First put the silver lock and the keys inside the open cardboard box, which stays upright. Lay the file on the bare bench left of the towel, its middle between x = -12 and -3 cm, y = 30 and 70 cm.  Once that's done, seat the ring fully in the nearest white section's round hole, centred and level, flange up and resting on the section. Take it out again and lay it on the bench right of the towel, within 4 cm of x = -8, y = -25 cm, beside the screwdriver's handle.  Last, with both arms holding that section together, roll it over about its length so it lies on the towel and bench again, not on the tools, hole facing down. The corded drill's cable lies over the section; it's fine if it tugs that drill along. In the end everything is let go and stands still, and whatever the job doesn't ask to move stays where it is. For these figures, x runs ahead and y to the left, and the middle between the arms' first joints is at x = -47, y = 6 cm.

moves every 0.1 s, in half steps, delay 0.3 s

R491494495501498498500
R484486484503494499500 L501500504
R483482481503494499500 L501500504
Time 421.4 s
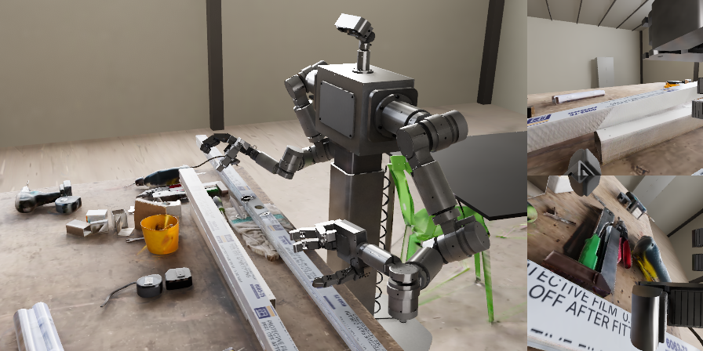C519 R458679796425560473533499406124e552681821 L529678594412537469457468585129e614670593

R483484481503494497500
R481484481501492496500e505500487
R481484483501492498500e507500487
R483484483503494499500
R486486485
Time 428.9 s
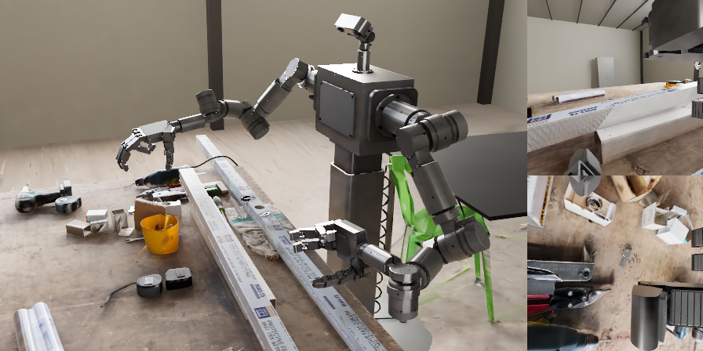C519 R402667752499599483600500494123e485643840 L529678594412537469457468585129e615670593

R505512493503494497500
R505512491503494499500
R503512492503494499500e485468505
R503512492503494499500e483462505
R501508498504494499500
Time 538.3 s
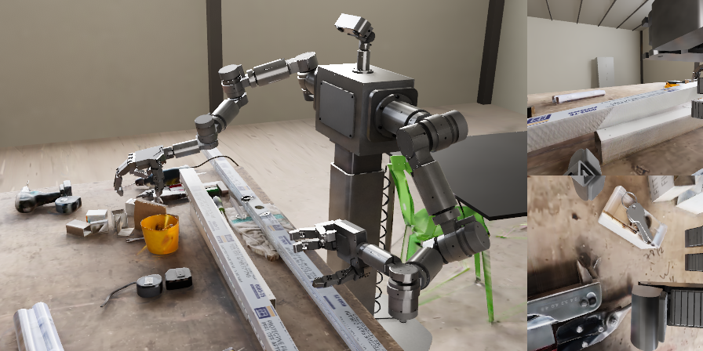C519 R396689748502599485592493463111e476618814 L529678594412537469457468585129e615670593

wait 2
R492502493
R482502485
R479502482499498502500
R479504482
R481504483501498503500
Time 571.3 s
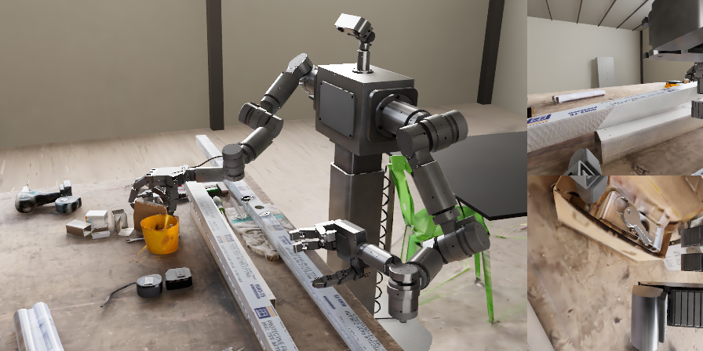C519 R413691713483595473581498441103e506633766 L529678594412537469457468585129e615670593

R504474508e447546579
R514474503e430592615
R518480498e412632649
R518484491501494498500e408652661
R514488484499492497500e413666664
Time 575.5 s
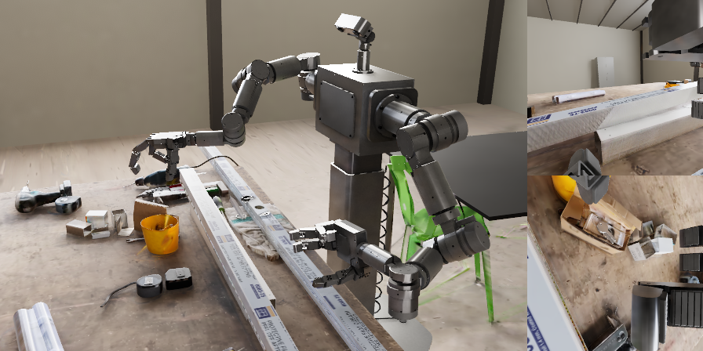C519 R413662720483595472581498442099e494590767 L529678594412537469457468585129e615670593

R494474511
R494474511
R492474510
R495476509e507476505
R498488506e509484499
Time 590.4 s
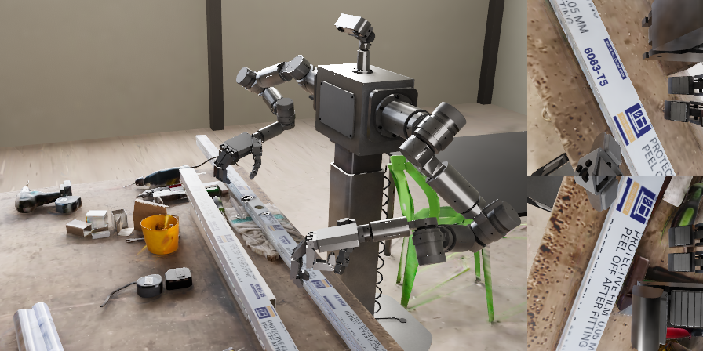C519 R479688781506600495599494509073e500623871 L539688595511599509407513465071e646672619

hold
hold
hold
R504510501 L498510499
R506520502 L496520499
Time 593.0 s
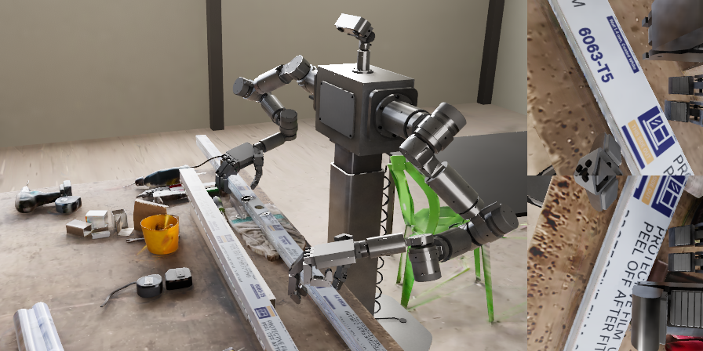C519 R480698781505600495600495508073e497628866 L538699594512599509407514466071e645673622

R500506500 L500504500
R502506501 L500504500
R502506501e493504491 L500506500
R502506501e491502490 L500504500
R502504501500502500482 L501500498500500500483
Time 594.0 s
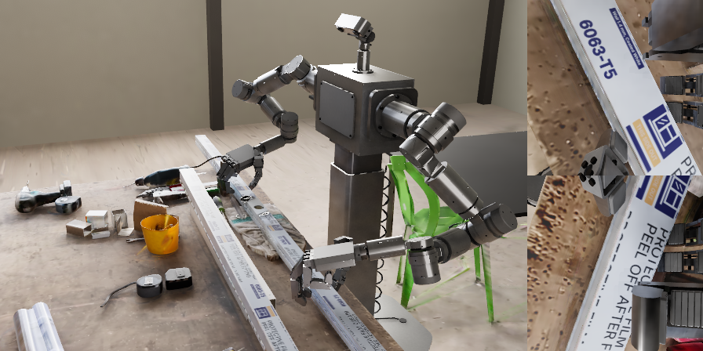C519 R480700781504600494600496507051e496630864 L538701594512599509407514466053e645673623

hold
R500500500500500500484 L500500500500500500483
R499500502500500500484 L500500500500500500483
hold
hold
hold
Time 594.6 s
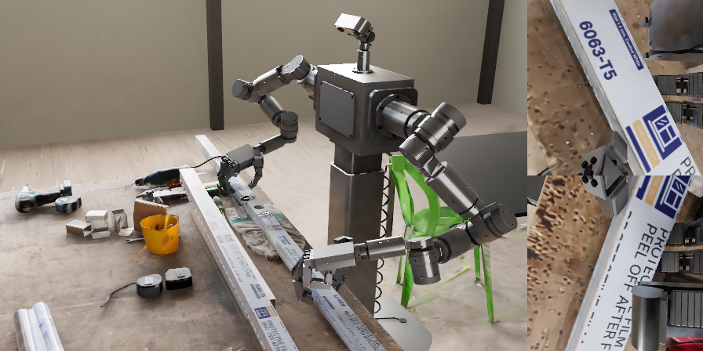C519 R480700781505600494600496507044e496630864 L538701594511599509407514466046e645673623

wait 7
R509500503 L511500504
R519500507 L523500508
R523500508 L526500509
R525500509 L526502509
R525502509500498500500 L528502510
R523502508 L528500510503498499500
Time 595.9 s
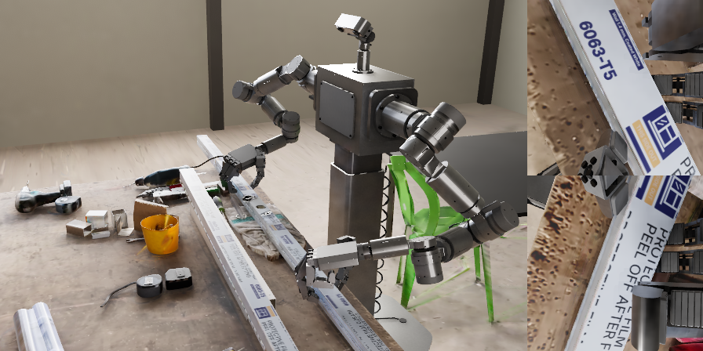C519 R482700781505600494600496507044e497631864 L540701595511599509407513466044e647672625

R521500507 L526500509
R523500508 L526502509
R525500509500498500500 L528500510
R519500507500498500516 L528500510500498500500
R513500507502498501516e496502494 L528502510
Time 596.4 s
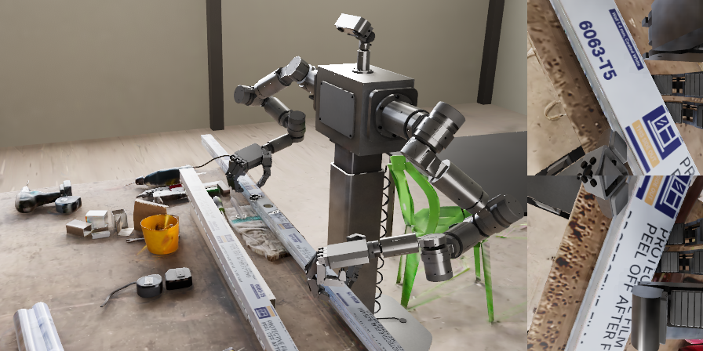C519 R488700784505600494600496508044e499633865 L547701597511599509407514465045e653669630

R511502506502500501508e494502494 L526502509
R506492502500500500516 L514500507500498500531
R502484501500500500517 L505500504500500500531
R500478500500500500506 L502488501500500500510
R498476499 L500476500
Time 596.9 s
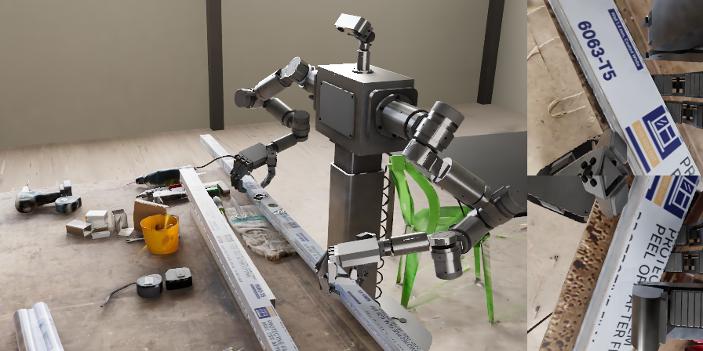C519 R493700785505600495600496509055e499634865 L554701599511599510408514464048e657666635

R498476499 L500472500
R498474499 L501472498
R498478499 L501478498
R498480499e487488493 L500478500e517488476
R499478502e486488493 L500474500e518486472
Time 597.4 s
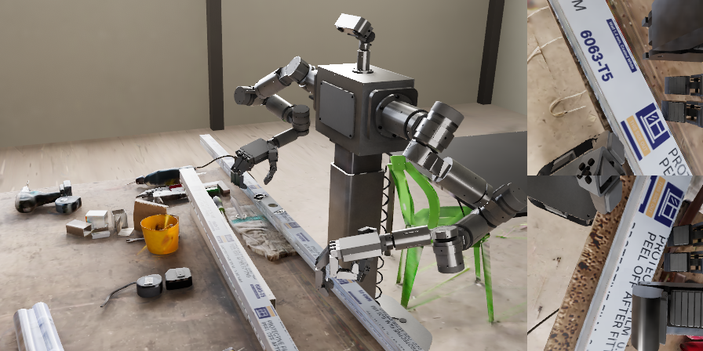C519 R494694785506600494599494509065e498631866 L554696600511599510408514464062e659665635

R498474499 L500472500
R498474499 L500472500
R498478499 L500476500
R498490499 L500488500e510490482
Le508492488
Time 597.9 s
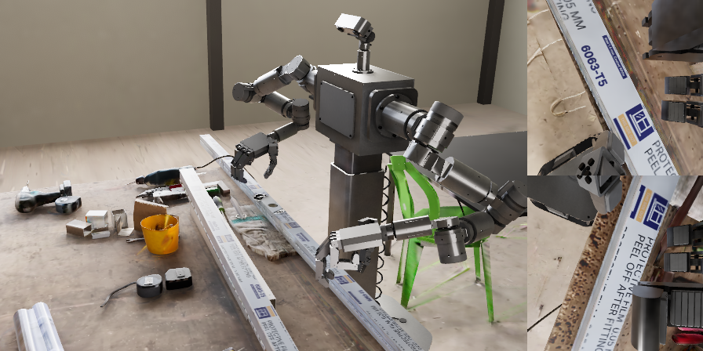C519 R494689785506600494599494509065e497629865 L554689600511599510408514464062e662663630

hold
hold
hold
R496500488501498503500
R493502478
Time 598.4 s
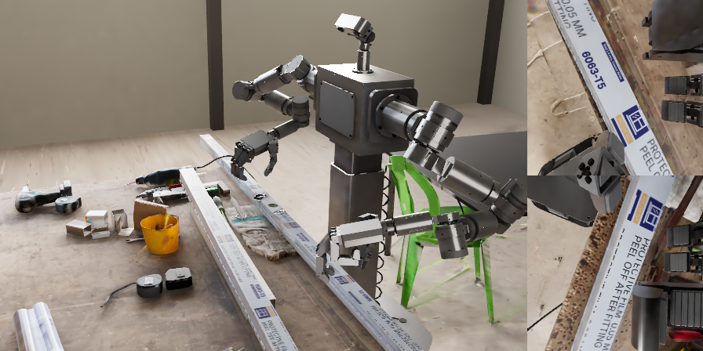C519 R494687785507600494599494509065e496627866 L554687599511599509408514463062e663662627

R495502473501500503500
R495502473503500503500
R493504470503498503500
R493504470e480516459
R494502475501500503500e478514459
R492500474503498503493
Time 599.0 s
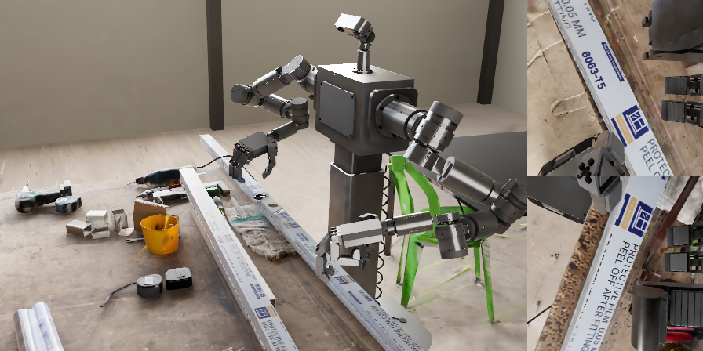C519 R492687780503600497599497510065e494632860 L554687599511599509408514463062e663662627

R493502472503498503493
R493502472501500503505
R495504471501500503500
R495504471503498503500
R493502472e486506461
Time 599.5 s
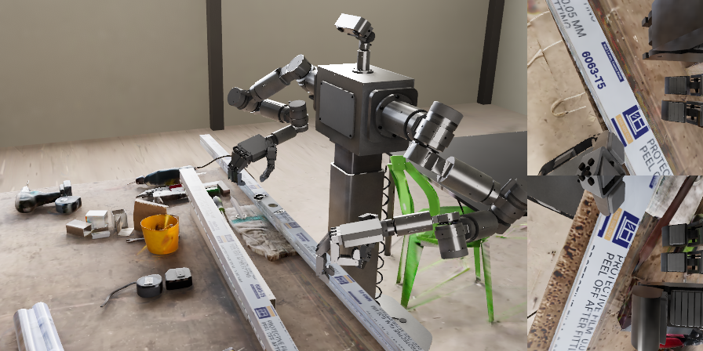C519 R490688773501600500599499511056e491636852 L554687599511599509408514463062e663662627

R494502475501498503500e485504463
R492502474502498505500
R493502472
R493502472501500503500
R493502472503500503500
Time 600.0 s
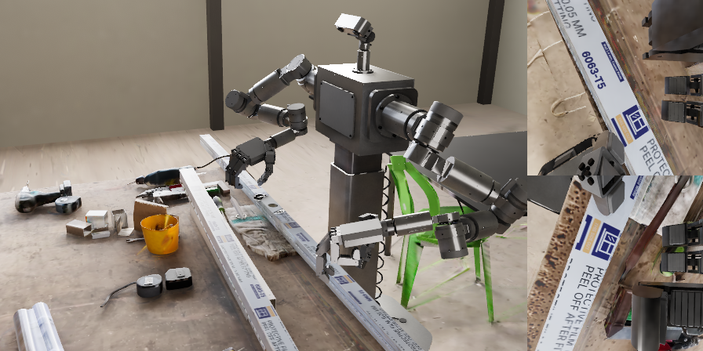C519 R489689766498600502599502512056e488639843 L554687599511599509408514463062e663662627

R495502473503498503500
R495504471
R494504475501500503500e491500465
R494502475503500503492e492500463
R493502472502498505492
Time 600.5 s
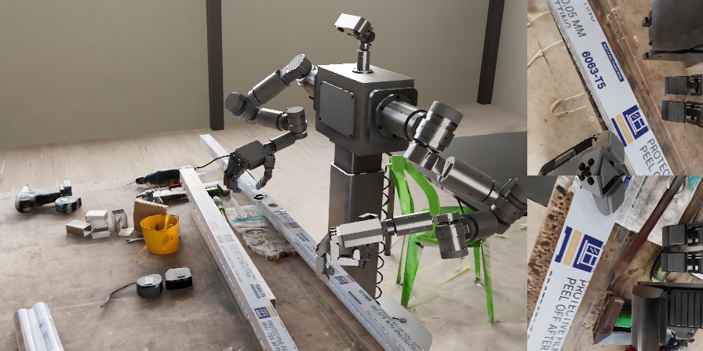C519 R487690759496600505599504513056e487642836 L554687599511599509408514463062e663662627

R495504473503498503500
R493504472503498503500
R493504470503498503500
R495504471504498506500
R496504475
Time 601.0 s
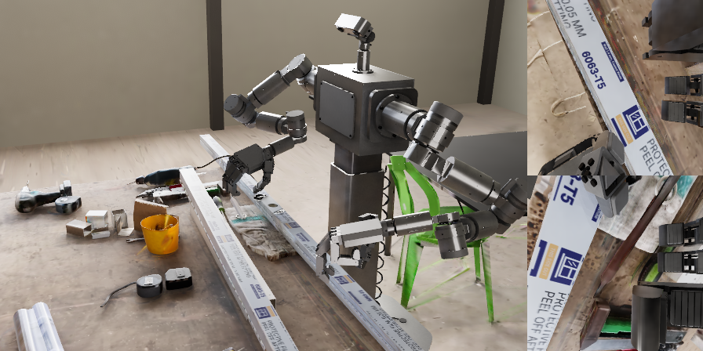C519 R485691752492599508599507514047e486643829 L554687599511599509408514463062e663662627

R496504475503498503494
R494506475504498506494
R495508471504498506500
R495508471504498506500
R495506473504498506500
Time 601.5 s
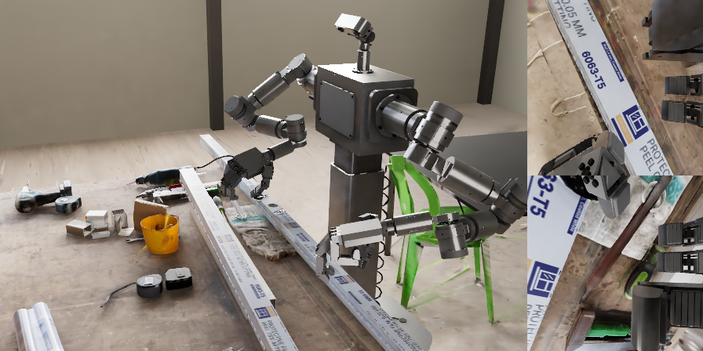C519 R483692745488599511598510516042e487644822 L554687599511599509408514463062e663662627

R496506475505498504500
R497506478505498504500
R497504484
R497504484501500503493
R497504484502500505493
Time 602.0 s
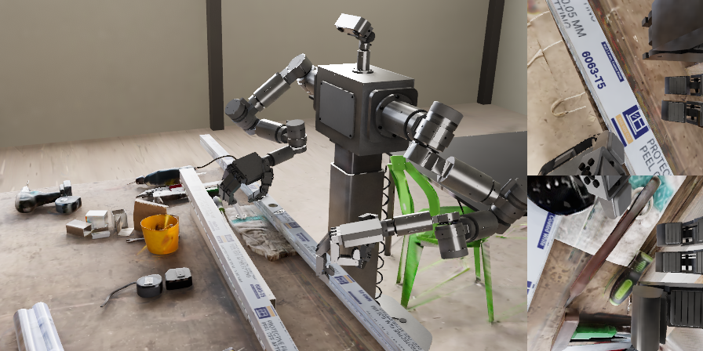C519 R481694738482597515597515519040e488646816 L554687599511599509408514463063e663662627

R499504485502498505500
R499504485503498503500
R498504487
R498504489501498503500
R498504489503498503500
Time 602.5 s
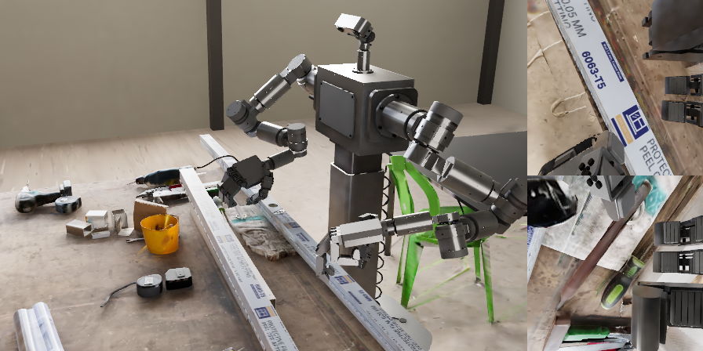C519 R481695734479596517596518520032e489647812 L554687599511599509408514463063e663662627

R500504489
R499502491501500503500
R498502493
R499502491
R498502493501500503500
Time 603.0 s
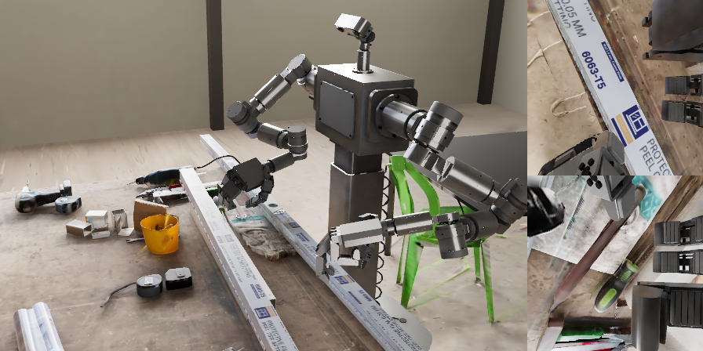C519 R480696732477595519596519521032e490647810 L554687599511599509408514463063e663662627

R499502496
R499502496502498501500
R499502496
R500500494
R499500496501500503500
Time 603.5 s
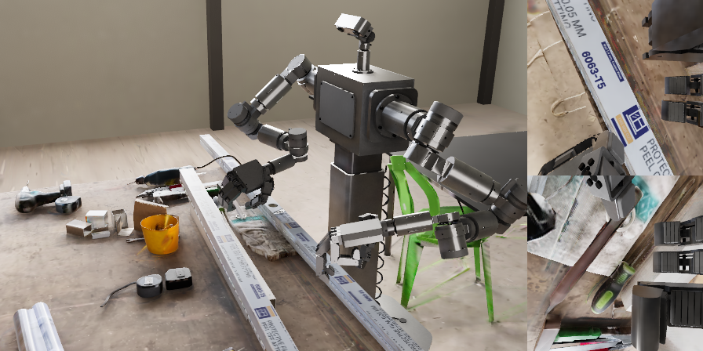C519 R480697730475595520596520521032e490648808 L554687599511599509408514463063e663662627

R499502496
R500502494
R499500496
R499500496502500501500
R499502496
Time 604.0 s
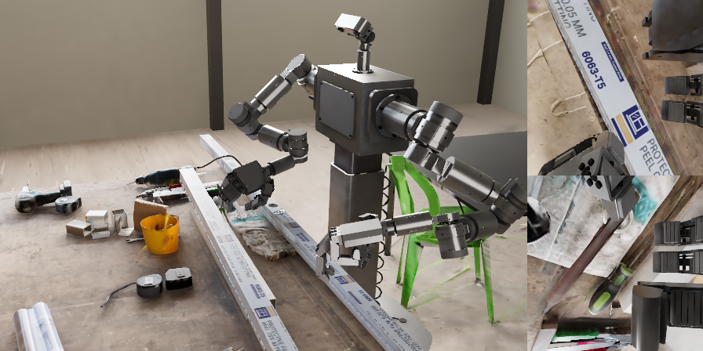C519 R480697729474594521595521522032e491648807 L554687599511599509408514463063e663662627

R498502495
R499500497499500502500
hold
hold
hold
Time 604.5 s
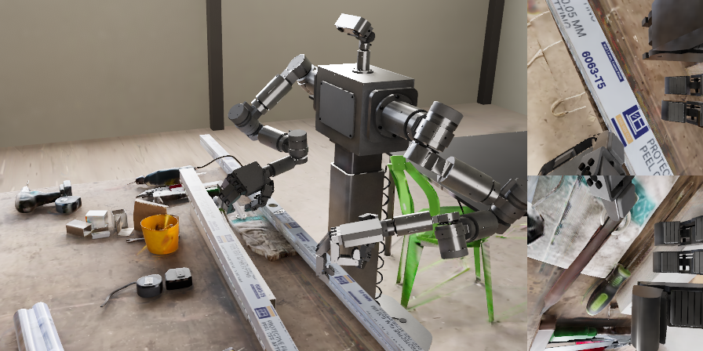C519 R479698728474594522595522523032e491648806 L554687599511599509408514463063e663662627

hold
R503508499
R504516499502498501500
R504516499
R503514499
R502508501
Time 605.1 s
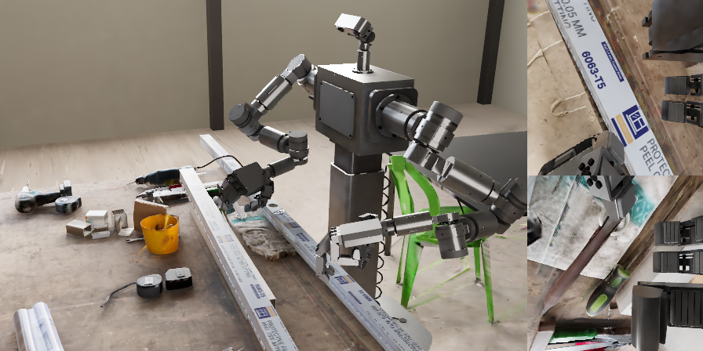C519 R479699727473594522595522522032e491649806 L554687599511599509408514463063e663662627

R502506501500498500496
R502508501
R502510501
R502510501
R503508499
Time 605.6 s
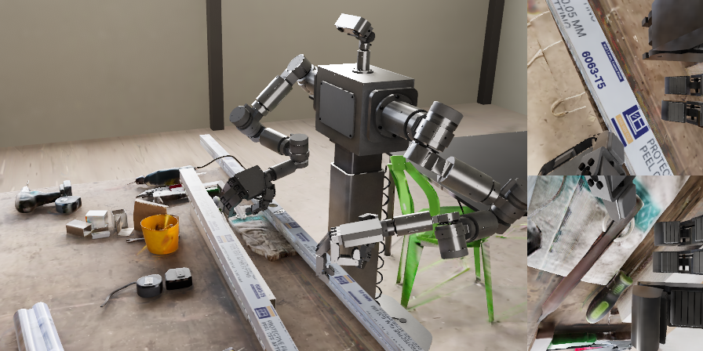C519 R480701727473594522595522524029e492650806 L554687599511599509408514463063e663662627

R503506499500498500500
R502506501
R502506501
R502506501
R502506501
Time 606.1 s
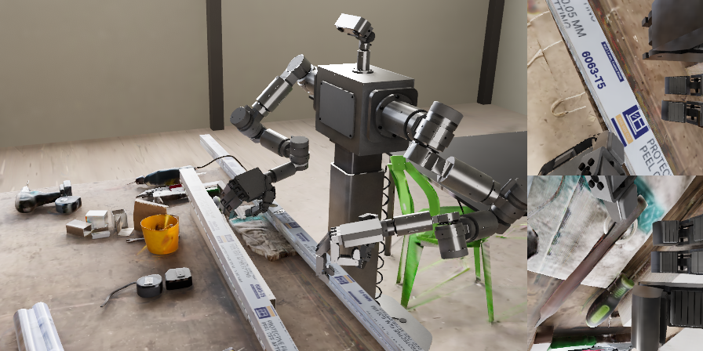C519 R480703727472594521594523524028e493651806 L554687599511599509408514463063e663662627

R502508501
R502508501
R502508501
R500500500500500500500
R500500500500500500500
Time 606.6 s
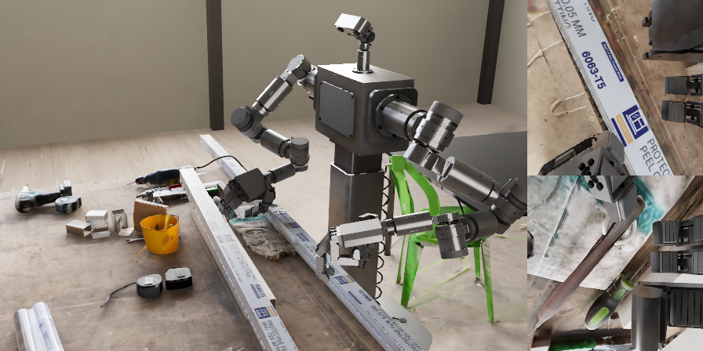C519 R480703727472594520594523524028e493651806 L554687599511599509408514463063e663662627

R506508500
R502504501
hold
hold
hold
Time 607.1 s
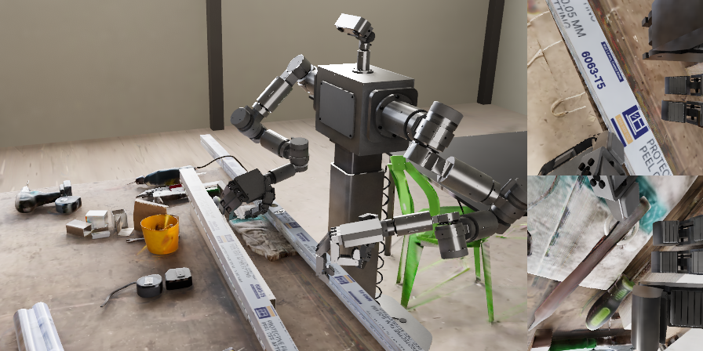C519 R480704727472594521594523524027e493651806 L554687599511599509408514463063e663662627

hold
hold
R503500499499504496500
R505500498498508493500
R503504499499506496500
R501506498
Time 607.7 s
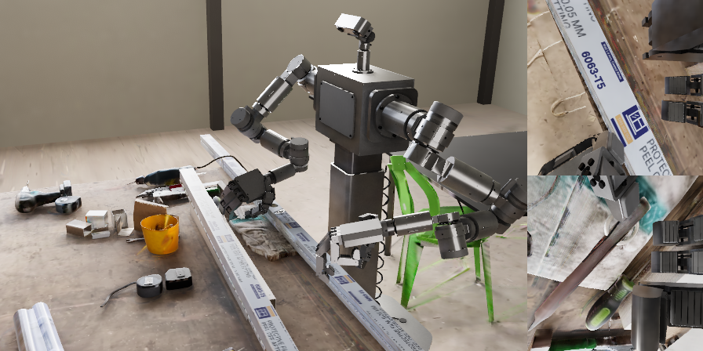C519 R480704727473594521595522524027e493651806 L554687599511599509408514463063e663662627

hold
R500504500
R498504499
R498504499
R500504500500500500496
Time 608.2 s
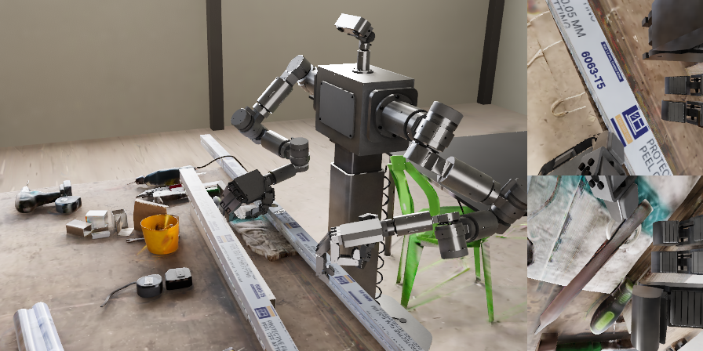C519 R481705727475594522596520521027e494652805 L554687599511599509408514463063e663662627

R500504500
R497504501
R498504499
R498504499
R498504499
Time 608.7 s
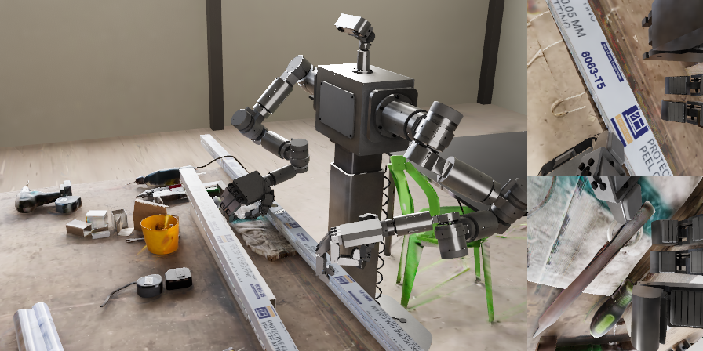C519 R480706727476595522596520521022e495652805 L554687599511599509408514463063e663662627

hold
hold
hold
hold
R500500500500500500493
